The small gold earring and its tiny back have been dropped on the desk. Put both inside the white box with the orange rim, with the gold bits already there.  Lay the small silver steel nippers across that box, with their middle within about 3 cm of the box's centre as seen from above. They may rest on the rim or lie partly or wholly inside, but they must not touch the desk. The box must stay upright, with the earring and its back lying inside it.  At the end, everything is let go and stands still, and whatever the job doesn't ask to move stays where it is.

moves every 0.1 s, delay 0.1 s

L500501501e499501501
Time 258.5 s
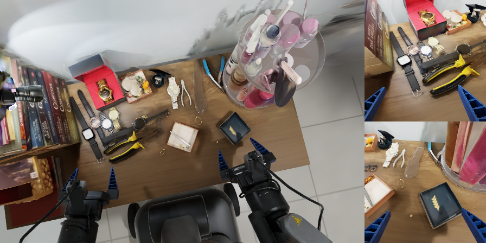C584 R539692253474560575594498534101e601620160 L431689235496556583600503503101e419624119

L501504504499500499500e497505505
L503509509498500498500e495511511
L505513514498501498500e492516517
L507516519497502497500e490520522
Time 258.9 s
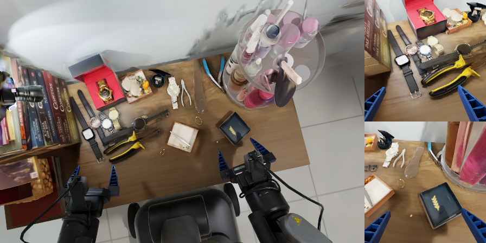C584 R539692253474560575594498534101e601620160 L432692238497558582600501503101e417627122

L509518523496502497500e488523528
L511518527495503497500e487524534
L515518529494505497500e486524540
L518517532493506497500e486522546
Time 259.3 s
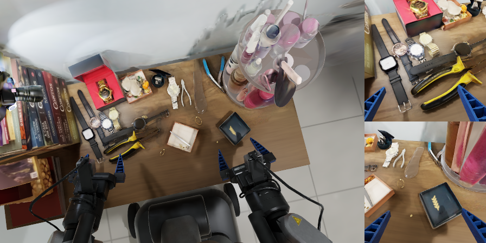C584 R539692253474560575594498534101e601620160 L436700247502564577600497500101e412636134

L520515533492507498500e486520551
L521512534492509499500e487516554
L522509534492510500500e489511557
L521505533492510501500e490507559
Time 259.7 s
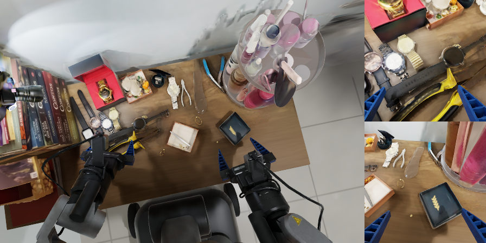C584 R539692253474560575594498534101e601620160 L444707259512573567599494489101e407643155

L521500531491511502500e492501559
L518496529491511503500e494496559
L516492527492511504500e496492556
L514489523492511505500e498488553
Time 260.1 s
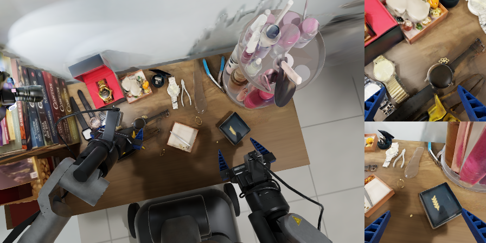C584 R539692253474560575594498534101e601620160 L452707272519583552596495473101e404642181

L512486520493511505500e499485549
L510484518494510505500e501483543
L506484515494508505500e502483538
L505485512495507504500e502484532
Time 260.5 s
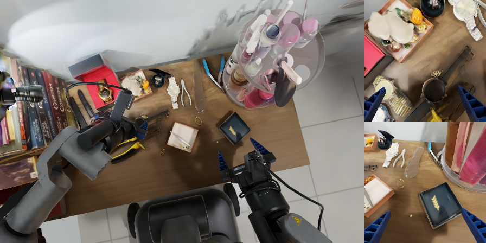C584 R539692253474560575594498534101e601620160 L456701278519590540592498460101e404637199

L504487509496506503500e503486525
L502490506497504503500e502489518
L501494504498502502500e502493511
L501498501e501498504
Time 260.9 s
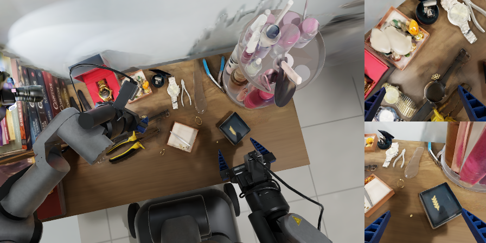C584 R539692253474560575594498534101e601620160 L457697281519592535589499455101e404632207

hold
hold
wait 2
L501502500e501500501
L502506500496498500500e505499506
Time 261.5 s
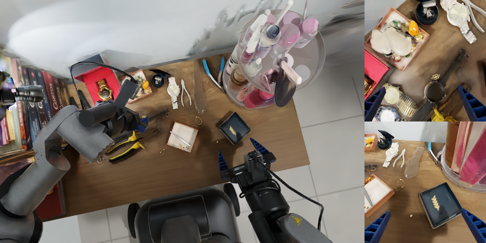C584 R539692253474560575594498534101e601620160 L457697281518592535589499455101e405632208

L505511500493496500500e511498513
L508514501490494500500e515496519
L509516500487492500500e520494523
L509515501487490501500e524492526
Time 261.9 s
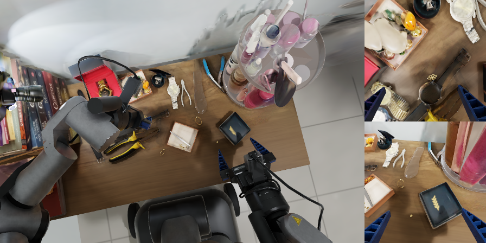C584 R539692253474560575594498534101e601620160 L459702281516596524592494462101e410631214

L509513500486490503500e526490527
L509510499486490504500e529487527
L508506499487489504500e530485525
L505502499488488505500e530485523
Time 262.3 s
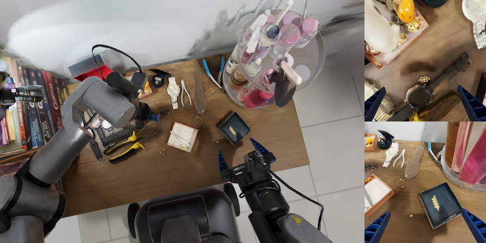C584 R539692253474560575594498534101e601620160 L463707280510599506597491479101e421626224

L503499500490489506500e529484520
L503496501492490506500e527485516
L501495501494491506500e523487513
L501495502496493504500e517490509
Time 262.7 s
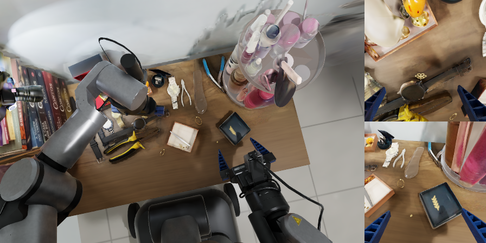C584 R539692253474560575594498534101e601620160 L465707279503600492600497496101e432621232

L500496502498496503500e510494505
Le504498502
hold
hold
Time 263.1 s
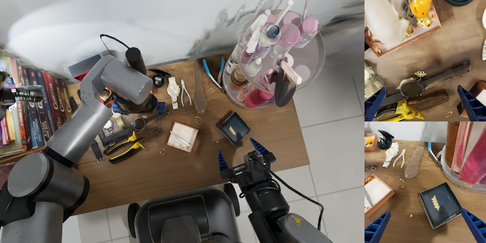C584 R539692253474560575594498534101e601620160 L465706280500599490600500501101e436618234

hold
hold
L499503500500501500477
L499506500500501500477
L500508500500501500466
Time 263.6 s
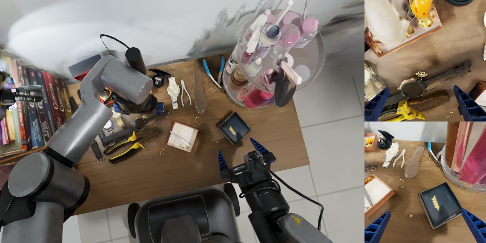C584 R539692253474560575594498534101e601620160 L465706280500599490600500500085e437619234

L500509499500501500476
L500506499500501500488
L499505499500501500476
L499505500500501500477
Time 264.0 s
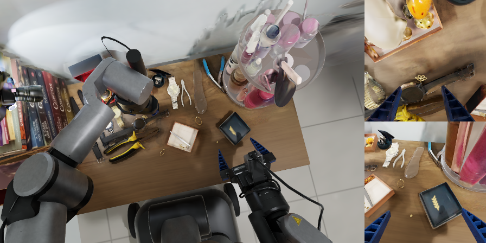C584 R539692253474560575594498534101e601620160 L465709280500599489600500499051e438619233

L499506499500501500488
L500504499
L499504499500501500492
L499505500500501500492
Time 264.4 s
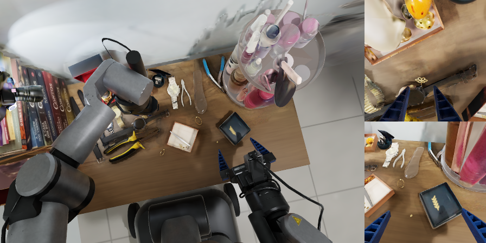C584 R539692253474560575594498534101e601620160 L464711280500599489600500498031e439620233

L499505500
L500503500
hold
hold
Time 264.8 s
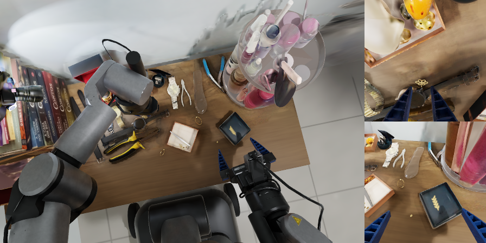C584 R539692253474560575594498534101e601620160 L464712279500599489600500498026e440620233

hold
L500505500
L500509499
L500510498
L499509498
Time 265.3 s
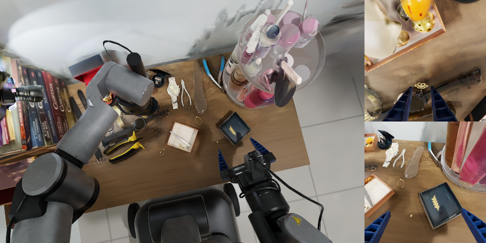C584 R539692253474560575594498534101e601620160 L464714279500599490600500497026e441621233

L500506499
L500504499
L500502500500500500474
L500501500500500500474
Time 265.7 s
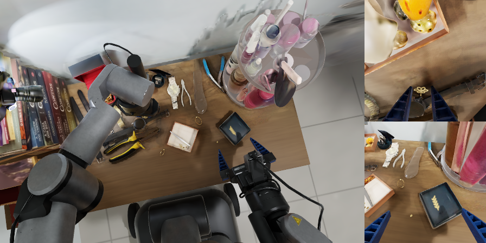C584 R539692253474560575594498534101e601620160 L464716279500599489600500498021e443621233

L500500500500500500485
L500500500500500500485
L500500500500500500485
L500499501
L500497503
L500495504
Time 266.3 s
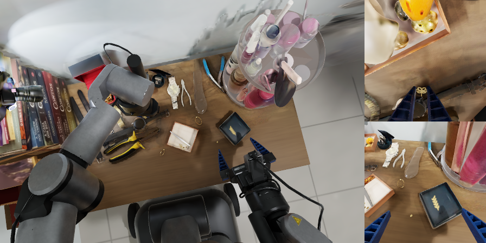C584 R539692253474560575594498534101e601620160 L464716279499599489600500497016e443621233

L501493503
L501488500
L501483499
L500483498
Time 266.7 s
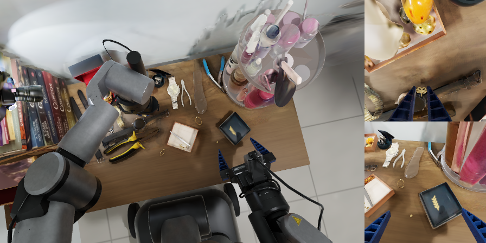C584 R539692253474560575594498534101e601620160 L464712280499599489600501498016e441620233

L500484498e483491503
L500483498e484489503
L497482500
L499490499
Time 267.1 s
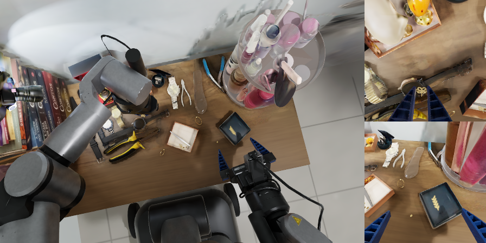C584 R539692253474560575594498534101e601620160 L464705279500599489600500498016e435617234

L500497500
hold
hold
L502500501501502500490e499500500
L507502503504507500490e498501499
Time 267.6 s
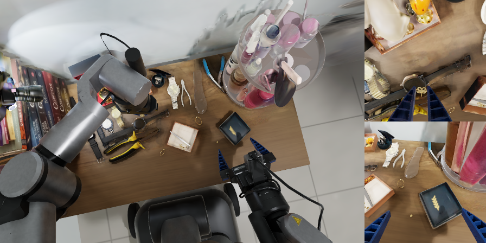C584 R539692253474560575594498534101e601620160 L464704279499599490600500497016e433616234

L515504505508513500490e496503498
L523506503511519500490e495504497
L532507499513524499490e495505496
L540507492513526497490e495506496
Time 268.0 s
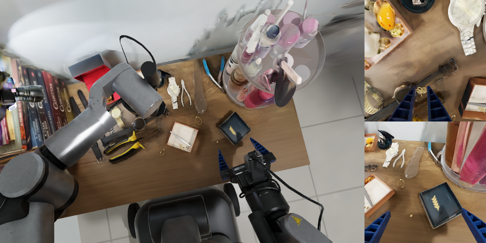C584 R539692253474560575594498534101e601620160 L472706281499600503597502476016e432617233

L546506483512527495490e495506496
L548504475510528494490e495506496
L547502468508526493490e496505496
L541501467507522493490e496504497
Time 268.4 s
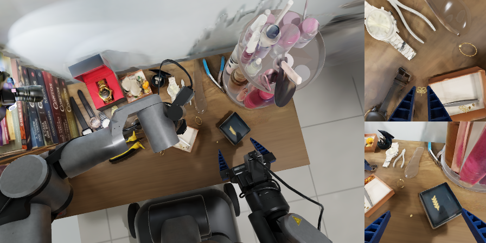C584 R539692253474560575594498534101e601620160 L494707272514597519577501437016e430620232

L531500470504517494490e496503497
L518499480502510496490e498502498
L506500493501503499490e499501499
hold
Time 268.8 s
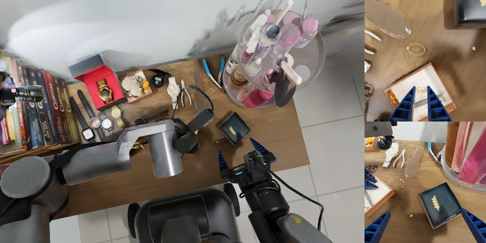C584 R539692253474560575594498534101e601620160 L503707264523595521566500425016e429621231

hold
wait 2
L499505500
L499509500
L500511499
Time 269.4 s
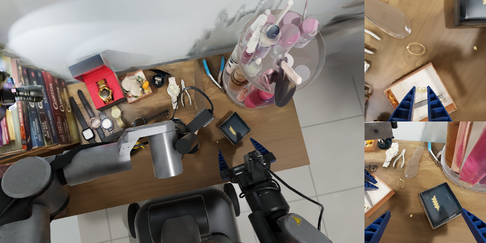C584 R539692253474560575594498534101e601620160 L503708264523595521567500425016e429621231

L500511499
L500510500
L500509500
L500506500
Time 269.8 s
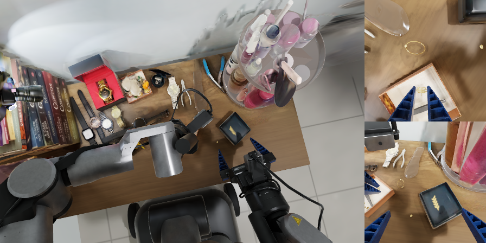C584 R539692253474560575594498534101e601620160 L503713264523595521567500425016e430623230

L500504499
L501502500500500499514
L501501500500501499509
L500500500500500500506
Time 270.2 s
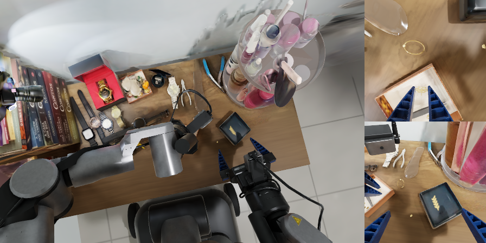C584 R539692253474560575594498534101e601620160 L503714264523595521566500425021e430624229

hold
hold
hold
L500496501
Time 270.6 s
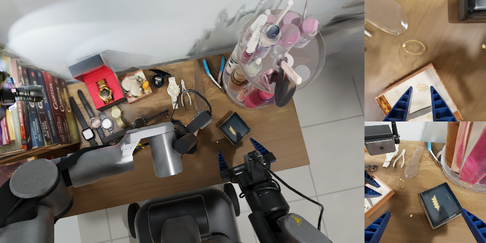C584 R539692253474560575594498534101e601620160 L503714263523595520567500425025e430624229

L500492500
L501485500
L501480501
L501478502
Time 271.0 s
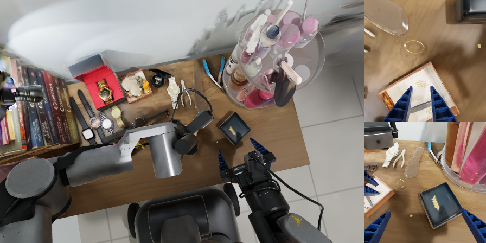C584 R539692253474560575594498534101e601620160 L503710263523595520566500425025e429622230

L500478501
L500487500
L500495501
hold
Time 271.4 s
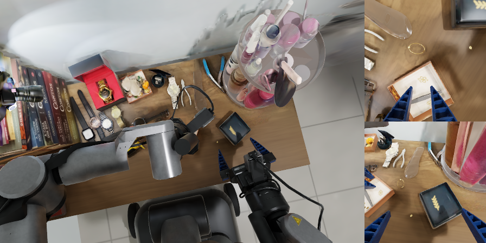C584 R539692253474560575594498534101e601620160 L503704264523595521566500425025e427619231

hold
L498499499500499499500e496501498
L492498498499497496500e485506491
L483497496499494493500e470513481
L472495494500490490500e458517470
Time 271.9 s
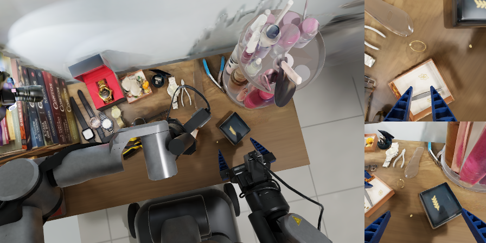C584 R539692253474560575594498534101e601620160 L500703263526594521568497427025e423621228

L460494492501488490500e450517458
L448492491502486492500e447514448
L440490488504486494500e448507441
L436488485505487497500e452499437
